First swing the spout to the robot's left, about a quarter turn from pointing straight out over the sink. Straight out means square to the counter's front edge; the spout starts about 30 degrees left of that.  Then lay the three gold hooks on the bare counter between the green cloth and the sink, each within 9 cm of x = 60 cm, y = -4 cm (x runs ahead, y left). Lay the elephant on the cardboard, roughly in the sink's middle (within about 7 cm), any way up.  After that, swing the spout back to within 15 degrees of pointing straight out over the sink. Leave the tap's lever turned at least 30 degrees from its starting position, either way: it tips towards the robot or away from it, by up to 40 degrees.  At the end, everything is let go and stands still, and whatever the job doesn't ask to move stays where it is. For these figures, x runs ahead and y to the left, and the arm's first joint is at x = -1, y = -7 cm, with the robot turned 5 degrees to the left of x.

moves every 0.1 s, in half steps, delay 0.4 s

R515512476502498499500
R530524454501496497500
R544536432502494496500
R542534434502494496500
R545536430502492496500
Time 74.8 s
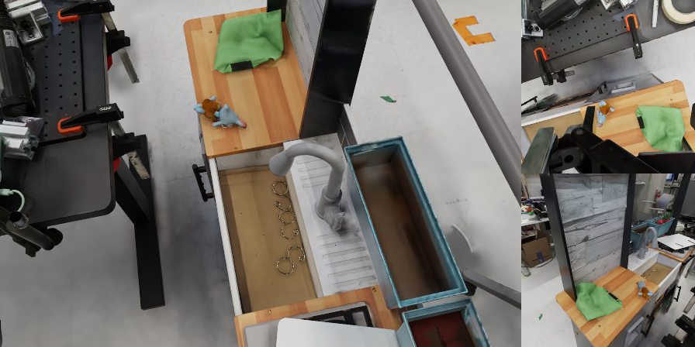C563 R438576412481597487508514599088e346479371

R546538429504490495500
R550540424503490493500
R541534435501492494500
R542534434501492494500
R546534431501490494500
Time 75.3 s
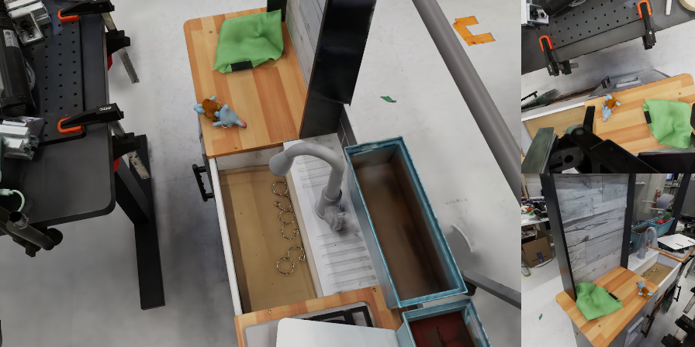C563 R445582402483598489505512599088e349479371

R550538424503490493500
R541532435502492496500
R541536432502492496500
R545536430501490494500
R552540423503488493500
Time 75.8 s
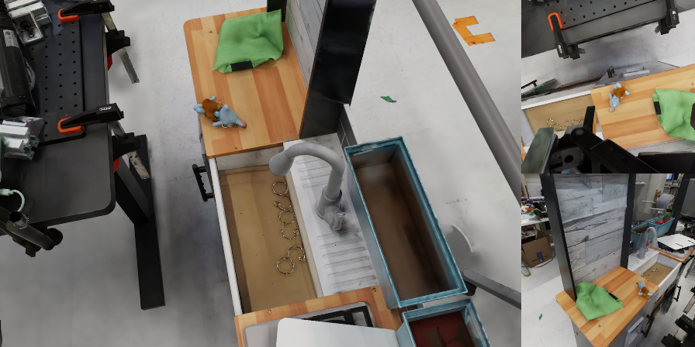C563 R453588390486599490502511599088e353479370

R542532434501490494500
R544534432502492496460
R547534430502490496460
R555536423501490494460
R548530435501490494460
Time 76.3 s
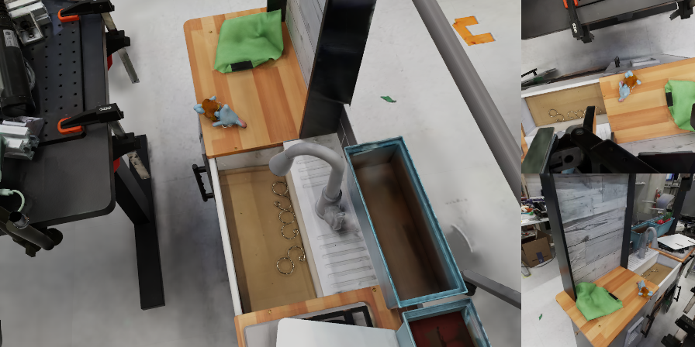C563 R460594378489599491498508600088e359480368

R551530433502492496460
R555532430502490496460
R562534423502490496460
R553530436502492496462
R554532433502492496472
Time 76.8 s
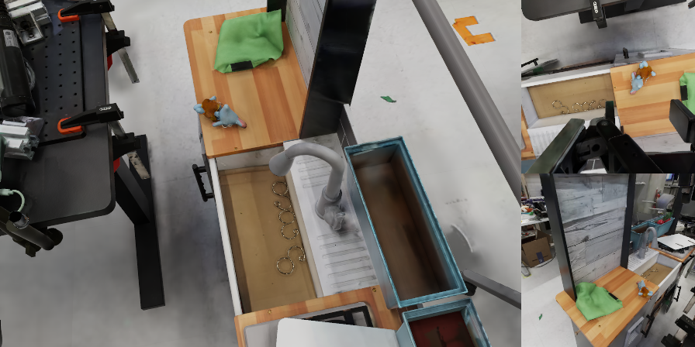C563 R466601367491599493495507600047e365482366

R557534431502490496481
R561536426504490495491
R553530436504492495500
R555532435504492495500
R558534435504492495500
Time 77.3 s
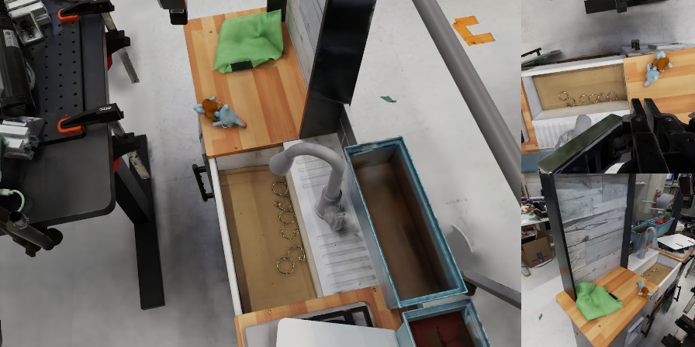C563 R473606356493600494491505599005e372484364

R563536429506490494500
R554532440507492496500
R556536436507492496500
R558538435507492496500
R565542431507492496500
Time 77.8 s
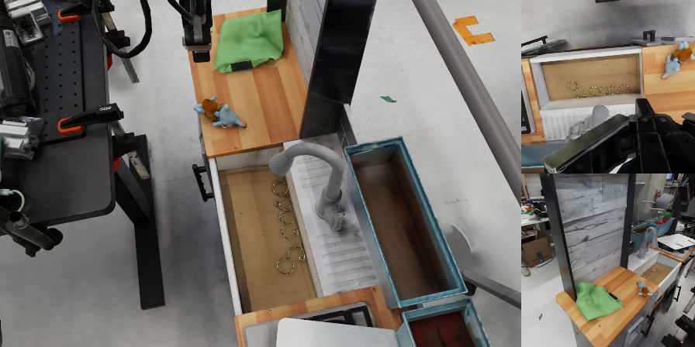C563 R480612344495600494487505599000e380488361

R558536443505494497500
R562544445504494495500
R566552447504494495500
R570560446506494494500
R561550455505494497500
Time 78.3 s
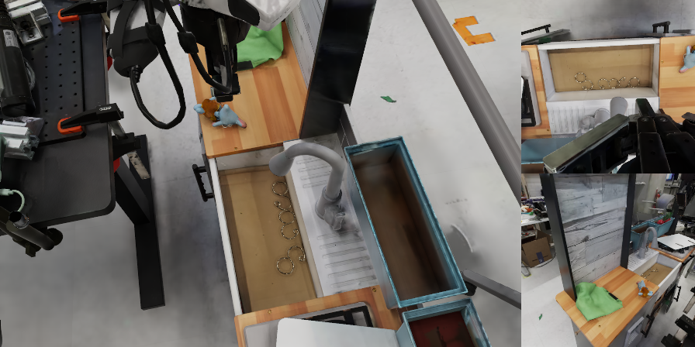C563 R488618332497600497483502598000e389493356

R563560465505496497500
R567566475504496495500
R570574482504496495500
R563564487502496496500
R558562490
